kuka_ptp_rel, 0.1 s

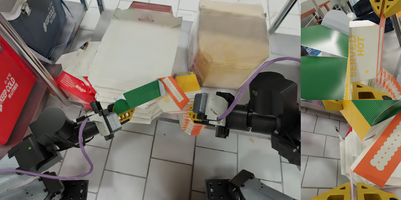R joints 35 59 86 -62 -27 -39, 165 -121 389, 33 80 -51, 93 -19 31, 1. L joints -53 53 50 1 12 27, 183 36 371, 43 -90 -4, -81 -37 -45, 2. Camera -34 -18 875, 43 0 -90, -1 -100 0

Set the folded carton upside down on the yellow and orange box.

R: PTP_REL {A1 0.49, A2 0.19, A3 0.52, A4 -0.48, A5 0.40, A6 1.11}
R: GRIP(0.0)
L: PTP_REL {A1 -0.46, A2 0.34, A3 0.02, A4 0.40, A5 -0.77, A6 -0.47}
L: GRIP(0.0)
